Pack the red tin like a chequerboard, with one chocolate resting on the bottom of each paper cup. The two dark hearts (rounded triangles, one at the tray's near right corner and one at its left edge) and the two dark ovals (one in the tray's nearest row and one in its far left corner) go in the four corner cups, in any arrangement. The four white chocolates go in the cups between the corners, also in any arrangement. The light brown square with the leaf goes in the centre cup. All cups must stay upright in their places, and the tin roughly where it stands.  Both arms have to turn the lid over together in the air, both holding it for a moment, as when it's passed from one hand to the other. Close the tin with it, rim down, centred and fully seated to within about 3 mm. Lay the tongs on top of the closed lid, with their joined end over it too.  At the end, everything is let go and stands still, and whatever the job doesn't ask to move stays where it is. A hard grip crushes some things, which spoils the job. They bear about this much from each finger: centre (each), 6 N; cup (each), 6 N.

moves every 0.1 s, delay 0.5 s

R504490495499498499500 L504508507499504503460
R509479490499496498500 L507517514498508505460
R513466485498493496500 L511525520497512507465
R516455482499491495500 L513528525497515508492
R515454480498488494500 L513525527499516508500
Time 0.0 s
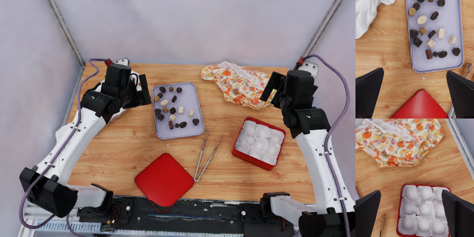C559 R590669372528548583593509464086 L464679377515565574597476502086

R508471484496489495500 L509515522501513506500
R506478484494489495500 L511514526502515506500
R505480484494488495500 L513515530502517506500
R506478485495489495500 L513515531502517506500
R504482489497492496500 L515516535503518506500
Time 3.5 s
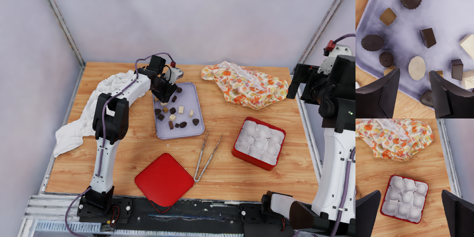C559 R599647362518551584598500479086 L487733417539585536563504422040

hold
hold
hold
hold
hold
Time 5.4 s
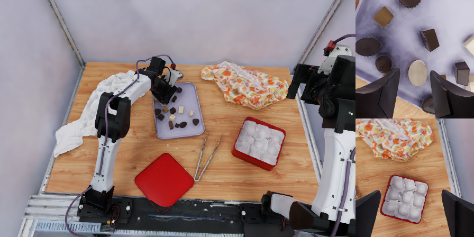C559 R599647361518551584598500479086 L487738417540586532561501421040

L501502498
L501502498
L501502498
L501502498
L501502498
L501502498
L501502497
L500501498
hold
L500498501
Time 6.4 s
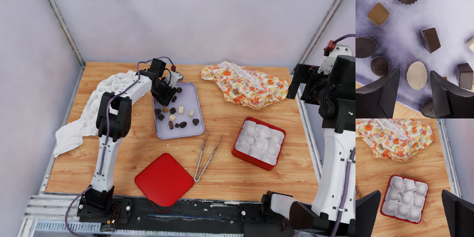C559 R599647361518551584598500479086 L487741416539587531561500421040

L500497501
L500497501
L500498501
L500498501
L501498500
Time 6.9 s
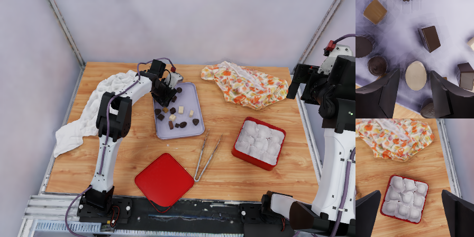C559 R599647361518551584598500479086 L487742416539587530561499421040

L500498501
L500498501
L500498501
L500498500
L501498500
L500498501
L500498501
L500498501
L500498500500500500477
L500498501500500500477
L500498501500500500484
L500498500500500500492
L500498500500500500492
L500498500500500500492
L501486502502500499490
L501474503505500498490
L502458505508500497490
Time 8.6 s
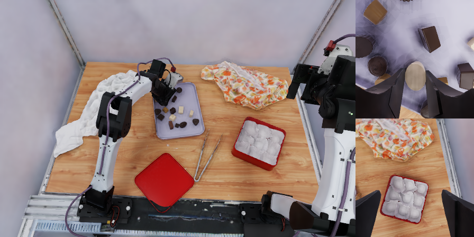C559 R599647361518551584598500479086 L487742416539587530561499421026

L503442508511500496490
L511437502512500495490
L519441495510499495490
L530458485506498495490
L538476477502498496490
L540491472499497496490
L526501480498496498490
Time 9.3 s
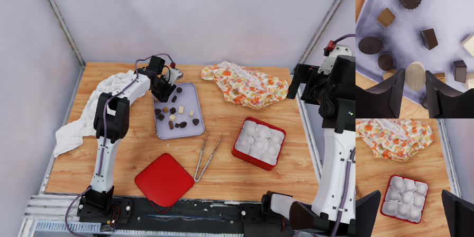C559 R599647361518551584598500479086 L487731418542583537562504421026

L523501482498495498490
L524495484500495497490
L529493481500494496490
L524493485501495497490
L529492483501496496490
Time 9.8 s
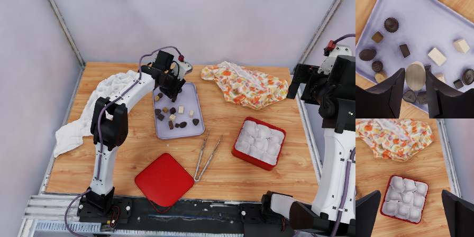C559 R599647361518551584598500479086 L502719409547579539561503420026

L529494483501495496490
L532495480501495496490
L523496486501495497490
L527496484501495497490
L528496484501495496490
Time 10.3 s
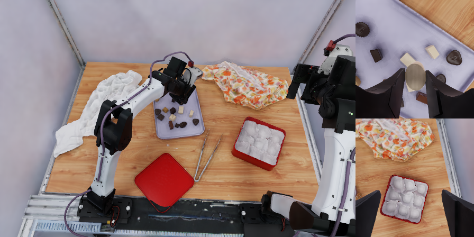C559 R599647361518551584598500479086 L513718401549579538562499422026

L532496481501494496490
L524497488502495496490
L528498485501495496490
L529498485501495496490
L533500482501494496490
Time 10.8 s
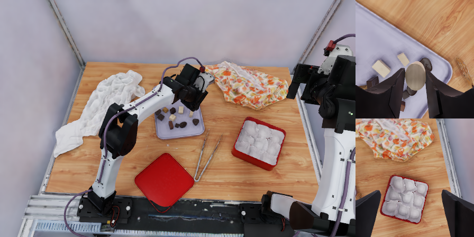C559 R599647361518551584598500479086 L523718393550578537564495424026

L526500489501495497490
L531500487501495496490
L533501489501495496490
L538502487501494495490
L530506494501494497490
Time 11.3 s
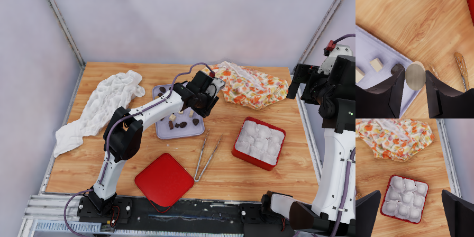C559 R599647361518551584598500479086 L534717384552577538566492425026

L532509489500495497490
L534510489500495497490
L539508486500494496490
L530508492501494497490
L532509488500495497490
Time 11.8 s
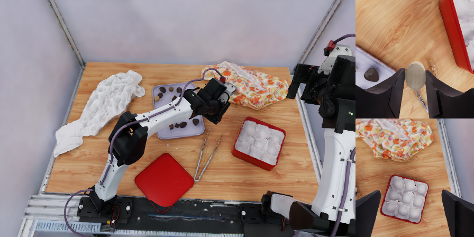C559 R599647361518551584598500479086 L546715375555574538567488426026

L532509487500495498490
L538508485500494497490
L528510491500494499490
L528513485499495500490
L528514484498495500490
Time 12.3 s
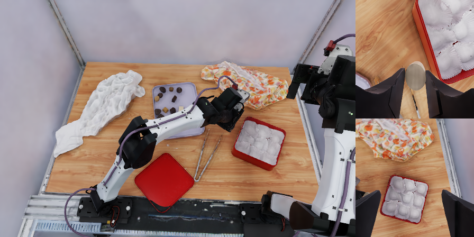C559 R599647361518551584598500479086 L558716366557573537567484428026

L534514482499494499490
L524515489499494500490
L524519485499495500490
L522522486499495501490
L524521487499495500490
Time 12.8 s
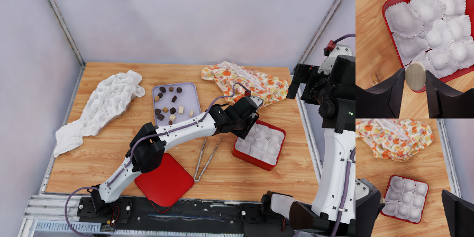C559 R599647361518551584598500479086 L571714359561570538568480429026

L522522490499494500490
L513521493499495502490
L506523497500496502490
L502524501501496502490
L500526502501496502490
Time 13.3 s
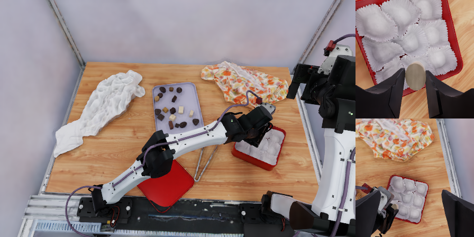C559 R599647361518551584598500479086 L582715352563568538568475431026

L501524502502497502490
L502518504502497500490
L504515504503497499490
L504517503503497500490
L504515502503497500490
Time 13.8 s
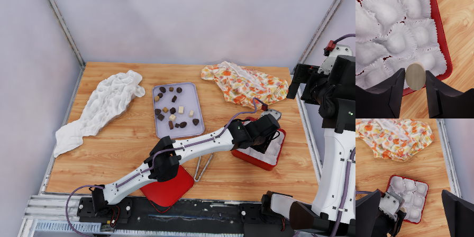C559 R599647361518551584598500479086 L585721347561570537570475433026

L504511502503498499490
L503512503502498500490
L501512504
L501509504502498500490
L501509504502498500490
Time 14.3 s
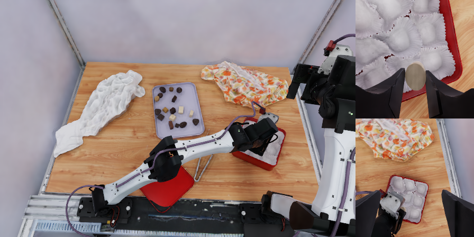C559 R599647361518551584598500479086 L585725347560570538570475433026

L501509504502498500490
L501508504
L501506503
L501506502
L500507500
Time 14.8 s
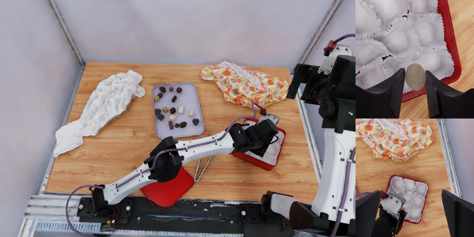C559 R599647361518551584598500479086 L586726347561570538570475433026

L499508499
L499508499
L499507498
L499504499
hold
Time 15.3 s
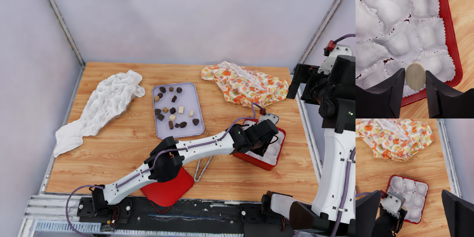C559 R599647361518551584598500479086 L586726348561568541571475434026

hold
L500498499
hold
hold
hold
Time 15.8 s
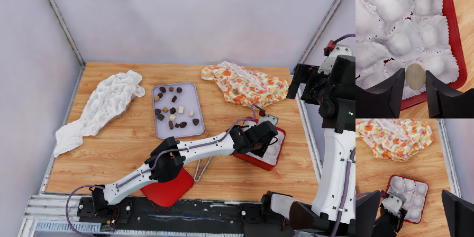C559 R599647361518551584598500479086 L586728348560569540571476434026

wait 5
L499506499499500501490
L499513497499500502490
L499515497
L499519497499500504490
L498522498499500504490
L498522500499500504490
L498516501
L499511501
L499511502499500502490
L499512501
L499513501
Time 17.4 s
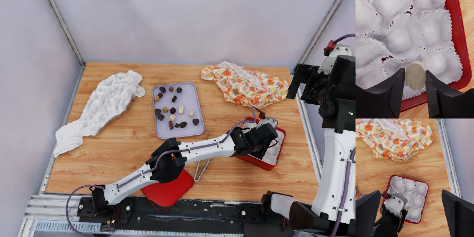C559 R599647361518551584598500479086 L586733347558571539572478434026

L499510502
L500504502
L500503502
L500503502
L500503502
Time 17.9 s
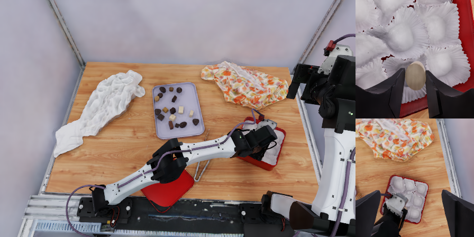C559 R599647361518551584598500479086 L585736346556573539572479434026

L500503501
L501503501
L501503500
L501503500
L501503500
L500502500
L500502499
hold
L499502500
L499502500
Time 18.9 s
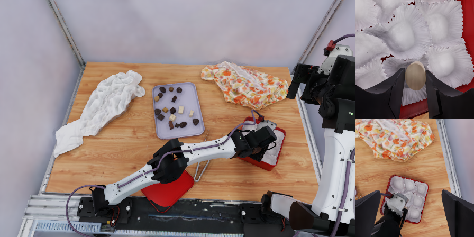C559 R599647361518551584598500479086 L585737346557573539572479434026

L499502500
L499502499
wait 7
L499501500500500501514
L499501500500500501506
hold
hold
hold
hold
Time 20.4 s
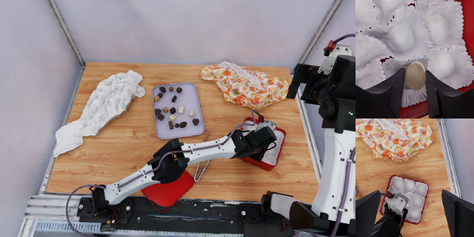C559 R599647361518551584598500479086 L586737346557573538572478434027

hold
L501483501501500498500
L503468501502499495500
L503454503502499494500
L502439506503499494500
L502425509503499493500
L505430508503500492500
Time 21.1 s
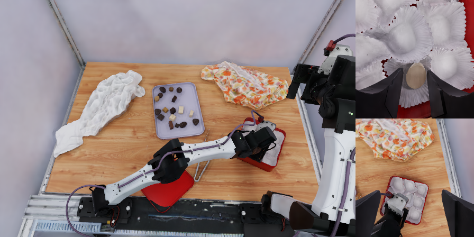C559 R599647361518551584598500479086 L585738346556573538572479434032

L488444508503497494500
L470466507501495499500
L455472508500493502500
L471454514503493495500
L477438518506492489500
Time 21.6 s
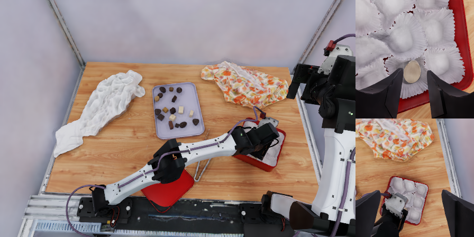C559 R599647361518551584598500479086 L587724347559570539571477434032

L475437518507491489500
L464446515506490492500
L472453514505491492500
L472455516505491492500
L469456516505491492500
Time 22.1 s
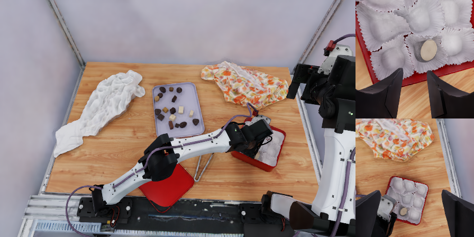C559 R599647361518551584598500479086 L574723347551577539576482437032

L461458514505490494500
L468459514505491493500
R495505501500501500461 L469456514506491493500
R491510503499501500461 L465460513506491494500
R487515504499502501472 L456465512505490496500
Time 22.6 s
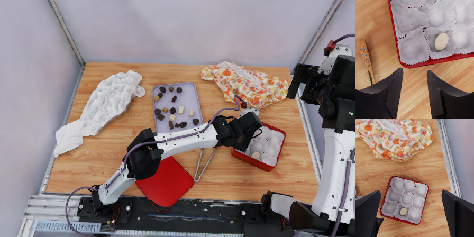C559 R599647361518551584598500479086 L561716348547577543580483442032

R489514503 L464468512505491496500
R485519505498504502500 L463467513505491496500
R481523507498505502500 L460470512504491497500
R474531509497506502500 L451475510503490498500
R481526507498506502500 L459476510504491498500
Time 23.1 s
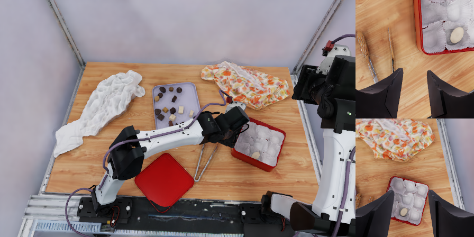C559 R597649362517551584598500480047 L547709350543577547584484448032

R484525507499508502500 L458475510504491498500
R483524509500509502500 L458477509504492498500
R476530510499508502500 L450481508504491499500
R481525508499507502500 L457483508504492499500
R483527510498508502500 L458481508504492499500
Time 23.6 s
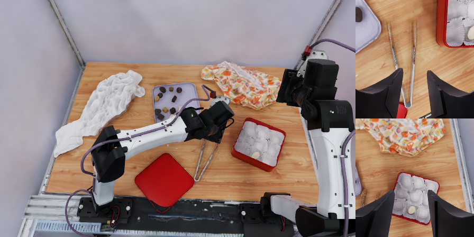C559 R587658365515556582598501481047 L533704353539577551588485455032

R482530512497509502500 L458482508504492499500
R475536512496508502500 L450485508504491500500
R480532509496507501500 L457486507504493500500
R482532509497507501500 L457484506504493500500
R482531509498508501500 L457485506504494501500
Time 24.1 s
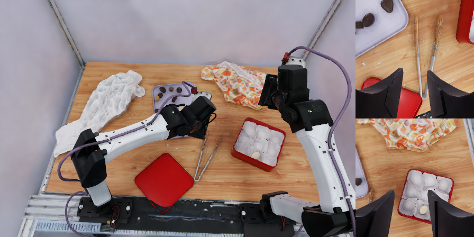C559 R579666368517557580597503477047 L520700355534577554591486462032

R476535510497508501500 L449489506504493502500
R480531508497507500500 L457490505504494502500
R481532508497507500500 L457489504504495501500
R481532508497507501500 L457489504504495502500
R476536509497507501500 L450491505503494502500
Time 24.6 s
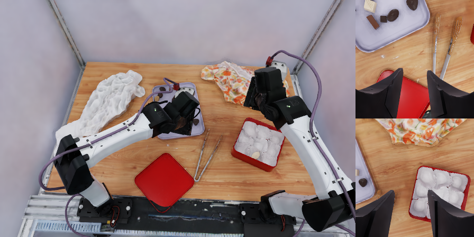C559 R570676372518560577596505473047 L506698357529577556594487470032

R481532506496506500500 L459491503503495502500
R481534505496506500500 L460490502503496501500
R481533506497507500500 L460492501502497502500
R476536507497507500500 L452493502501496502500
R481532505497506499500 L461493501502497502500
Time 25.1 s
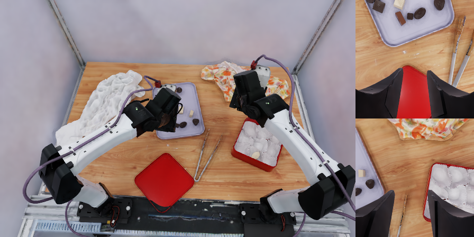C559 R559686377519564575595507470047 L489696360521577560597490478032

R481531505497506499500 L462493499502497502500
R481528507498507500500 L462494499502498502500
R476530509498507500500 L454495500501496502500
R480525508499506500500 L461495501502497502500
R479523508499506500500 L464494499502498502500
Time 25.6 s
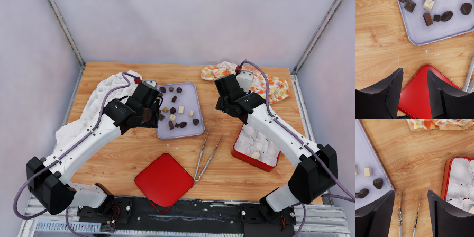C559 R549699380520569570594507467047 L473693363514577562599492487032

R479521509500506500500 L464495499502499502500
R473525511499506500500 L455495501502497502500
R479523507499505499500 L463495500502497502500
R480526506498505499500 L465494500502499502500
R481524506499506499500 L468495499502500503500
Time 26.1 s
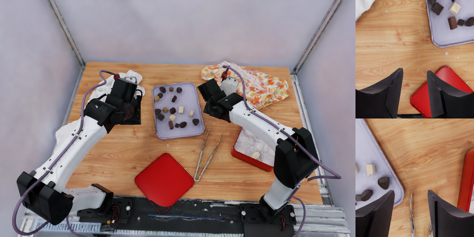C559 R541710383521572566593507463047 L459691364508578563600495494032

R479522508499506500500 L464494501502499502500
R480524506498505499500 L465492501503498502500
R486521502498504498500 L473491501503500502500
R490515501499504498500 L480490501504501502500
R493511499499503498500 L484489502505501501500
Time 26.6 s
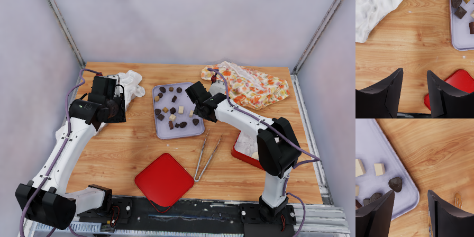C559 R531719387521575563591509459047 L444691365502579562600496501032

R495509499499503498500 L486488503505501501500
R496509498499503497500 L488487504505501501500
R497510497498502497500 L490487504505501501500
R498510496498502496500 L491486505506501501500
R498510496498502496500 L490486505506500501500
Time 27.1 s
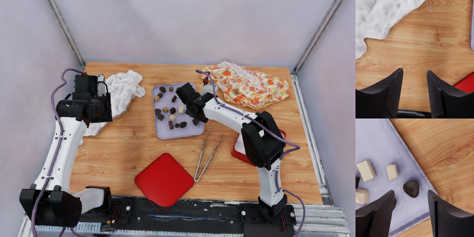C559 R524727390521576561589510456047 L432691365497580560600499506032

R499510496498502496500 L490487506506500501500
R501508494498501496500 L493487506506501501500
R503507493497501495500 L496487506506501501500
R504505493498501495500 L498487506506502501500
R504505493498501495500 L499487506506501500500
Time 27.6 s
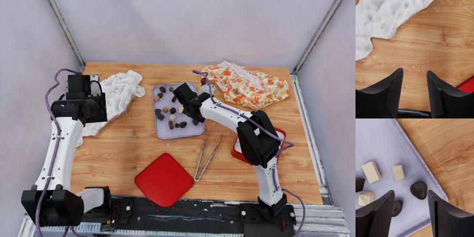C559 R521729392521576561588512455047 L428691365496580560600500508032

R504505492497501495500 L499487506506501500500
R504505492497501495500 L499487506506501500500
R505505493498501495500 L498488506506501501500
R506504495499501496500 L499490505505501501500
R506502497499501497500 L499492504504500501500
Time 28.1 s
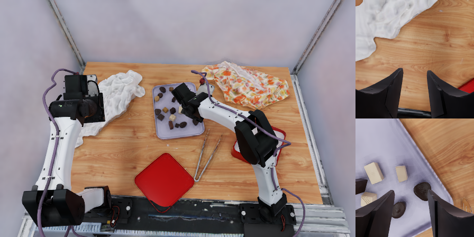C559 R520729392521576561588512455047 L427691365495580559600500508032

R505501499 L500494503503500500500
R503501499 L500496502
hold
hold
hold
